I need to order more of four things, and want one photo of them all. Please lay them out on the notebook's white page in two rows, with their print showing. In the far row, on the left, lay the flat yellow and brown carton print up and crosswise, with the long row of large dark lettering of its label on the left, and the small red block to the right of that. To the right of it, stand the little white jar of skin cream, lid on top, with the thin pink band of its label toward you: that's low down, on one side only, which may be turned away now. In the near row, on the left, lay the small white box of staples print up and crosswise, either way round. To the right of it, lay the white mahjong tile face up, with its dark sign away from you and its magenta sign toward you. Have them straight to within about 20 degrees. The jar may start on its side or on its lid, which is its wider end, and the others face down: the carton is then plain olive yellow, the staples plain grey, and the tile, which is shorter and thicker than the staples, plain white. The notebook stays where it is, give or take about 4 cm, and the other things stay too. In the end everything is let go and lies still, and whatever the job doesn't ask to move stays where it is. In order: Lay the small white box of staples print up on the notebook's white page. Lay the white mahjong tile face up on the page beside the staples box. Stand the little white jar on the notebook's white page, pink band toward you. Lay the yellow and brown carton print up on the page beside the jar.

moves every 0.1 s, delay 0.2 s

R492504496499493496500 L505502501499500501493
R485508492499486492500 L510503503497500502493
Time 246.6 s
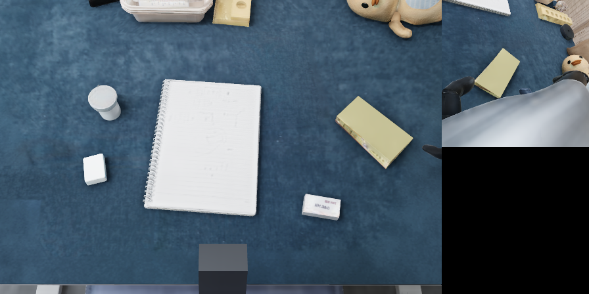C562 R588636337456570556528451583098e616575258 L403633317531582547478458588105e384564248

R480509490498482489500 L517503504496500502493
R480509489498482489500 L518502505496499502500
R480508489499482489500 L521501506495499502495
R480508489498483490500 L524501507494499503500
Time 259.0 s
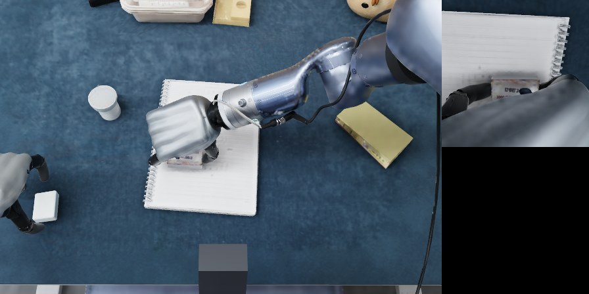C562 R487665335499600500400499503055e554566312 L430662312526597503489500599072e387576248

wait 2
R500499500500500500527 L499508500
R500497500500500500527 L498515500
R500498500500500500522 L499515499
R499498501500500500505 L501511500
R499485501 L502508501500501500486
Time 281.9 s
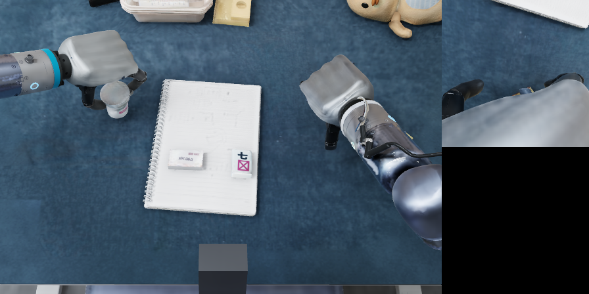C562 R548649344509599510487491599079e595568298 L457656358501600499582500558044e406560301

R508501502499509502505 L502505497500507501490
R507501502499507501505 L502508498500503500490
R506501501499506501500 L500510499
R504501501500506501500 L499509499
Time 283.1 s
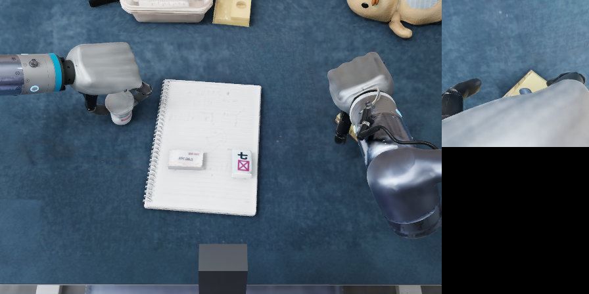C562 R555650346507600505514494599083e593573298 L458662358501600500590499543044e412568304

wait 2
R503502501500505500500 L500499500500500500529
R507504503500509501500 L500498500500500500529
R509504503500510501500 L500498500500500500524
R510503504500510501500 L500499500500500500506
R510504503499511502500 L500486500
R510503503499511502500 L500473501
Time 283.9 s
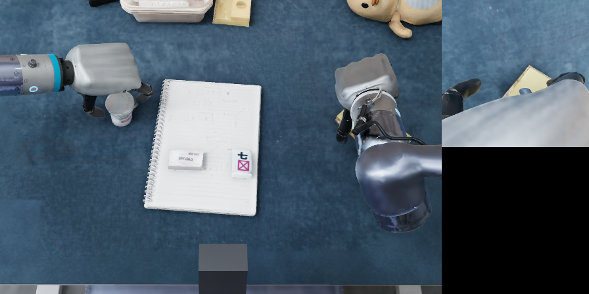C562 R558652347506600504525494597083e591575299 L458661358501600500590499543061e412566304

R510503503500511501500 L499472504501493501505
R510502504500510501500 L499479503501486501505
R509503504500510501500 L499482502500482500505
R509503504500511501500 L497483503499480500505
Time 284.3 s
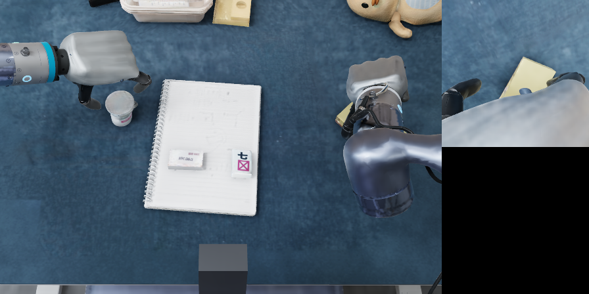C562 R563653349504600503540496591083e590578299 L458653357500600500588500548062e409558303

R509504503499511502500 L498483502499479500505
R509504503499510502500 L499483501499479499505
R509505503500510501500 L500496500497479497505
R507506503500510501500 L500509499497479497505
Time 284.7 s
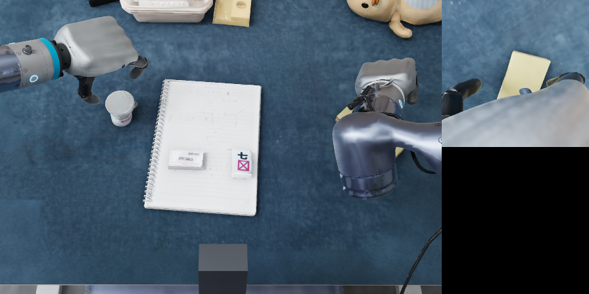C562 R567655350502600501554498584083e588580299 L458646358498600503573500568064e402552297

R505507502500510501500 L501516498497479497500e508515509
R504507502500509501500 L501514499497481497500e512514512
R502506501499506501500 L501509500499487498500
R501505501499504501500 L501507500500492499500
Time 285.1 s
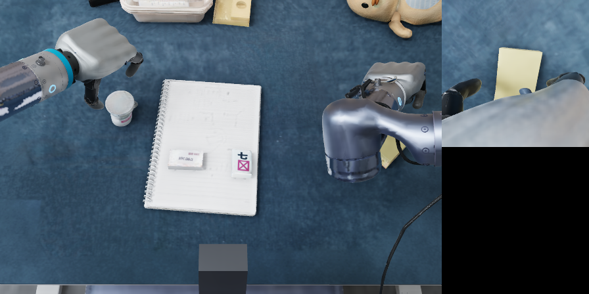C562 R570657351501600501565499576083e585582299 L457649358499600501553500585066e401556296

R500505501500503500500 L501507500500494500500
R499505501500503500500 L501508500500494500500
R499505501 L502507500500495500500
R499504501500502501500 L502507499499495500500
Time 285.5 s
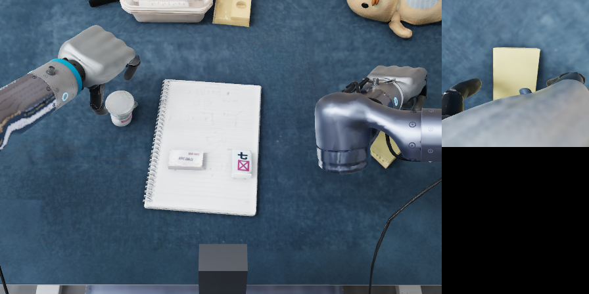C562 R571660351500600500570500571083e583584299 L457652358500600500542500591066e403560299

R499504500500502501500 L501506500500495500500
R499502500 L501503500
hold
hold
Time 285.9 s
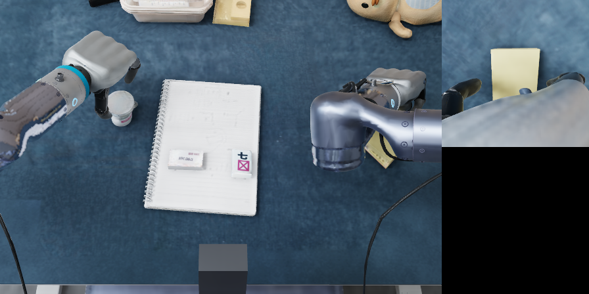C562 R571661351499600500572501569084e582585299 L458655358500600500536500593066e406563300

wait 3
R500507501 L500508499
R500514501 L500516499
R500515500 L499517498
R501512499 L500513499
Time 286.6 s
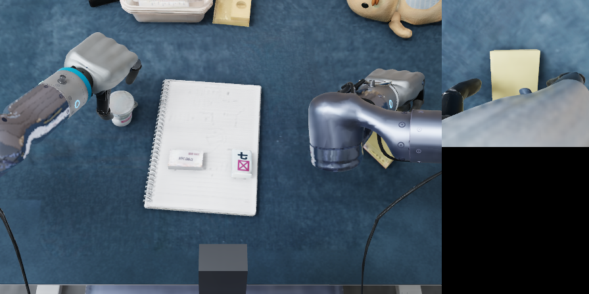C562 R570663352499600500573501569084e581586299 L458657358500600501535500594066e406565300

R501509499500500499489 L500509500499500499484
R501507499500500499489 L500507499499500499484
R501504499500500499460 L500504499500500500460
R501501500500500500460 L500502499500500500460
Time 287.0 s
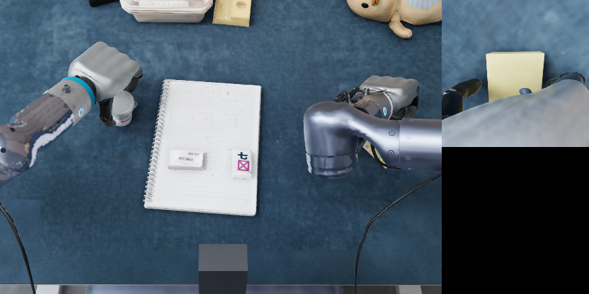C562 R570667351499600500573500569081e579589298 L458661358500600500535500594061e407569300

R501500500500500500460 L499500500500500500461
R501500500500500500460 L499500500500500500461
R501500500500500500460 L499500500500500500461
R501494500 L499494500
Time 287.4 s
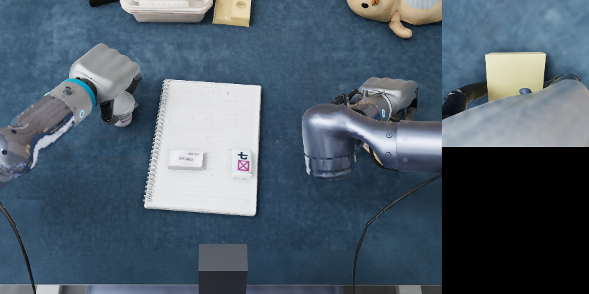C562 R570668351500600500573500569063e579589298 L458662358500600500535500594044e407570300

R501488500 L499488500
R502474500 L500474501
R501463500 L501463502
R501473502 L501473504
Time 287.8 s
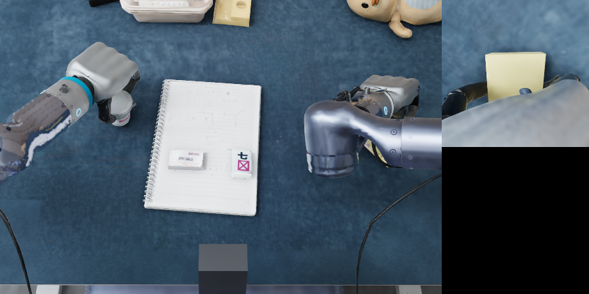C562 R570665351499600500573501569063e580587299 L457659357500600499535501594044e406567300

R501490502 L499491503
hold
hold
hold
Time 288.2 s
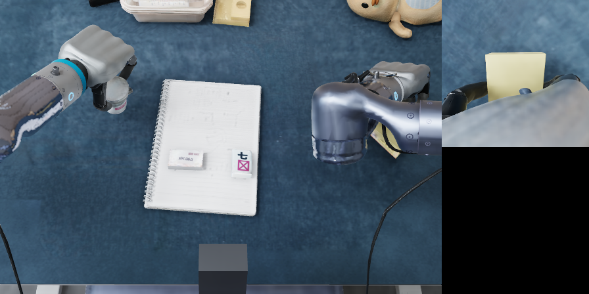C562 R570657351499600500573500569063e582583300 L457651358500600500535500594044e405560300

L514499500500506500490
L528499499500511500490
L537497499500515500490
L539496499500516499490
L532496500500513499490
